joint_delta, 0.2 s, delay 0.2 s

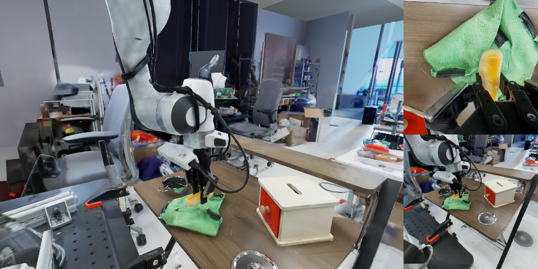R joints -6 39 12 -121 -22 160 14, 556 82 50, 2 0 -100, -18 98 0, 29. Camera 284 -402 387, 48 84 -24, 87 -50 0

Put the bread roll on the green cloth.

R499525501516496496487471
